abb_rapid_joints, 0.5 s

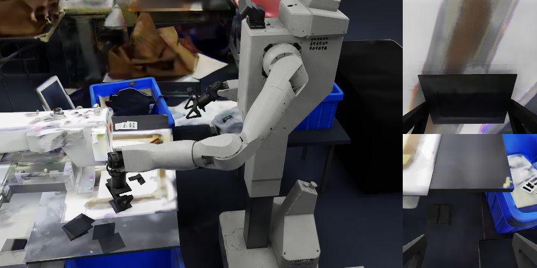R joints 38 -4 -3 136 -5 -46 0, 370 -242 423, 80 1 -61, 1 -100 0, 89. L joints 64 50 -80 -70 -34 -40 65, 688 374 394, 8 6 -99, -42 91 2, 81. Torso joints -162. Base. Head -8 55. Camera 481 1591 1540, -8 -82 -56, -99 10 0
T_ROB_R: MoveAbsJ [37.6,-4.4,-3.1,136.3,-5.3,-46.0,-0.2], vmax, fine, tool0;
T_ROB_R: g_MoveTo 89.0;
T_ROB_L: MoveAbsJ [63.7,49.6,-79.7,-69.9,-34.5,-40.2,65.2], vmax, fine, tool0;
T_ROB_L: g_MoveTo 80.8;
Set_torso [-161.6];
Set_base [0.0,0.0,0.0];
Set_head [-8.0,55.3];

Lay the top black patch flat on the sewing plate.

T_ROB_L: MoveAbsJ [65.5,50.5,-81.7,-70.9,-33.4,-39.6,65.2], vmax, fine, tool0;
T_ROB_L: g_MoveTo 74.1;
Set_base [-0.2,0.0,0.0];
Set_head [-8.0,55.5];
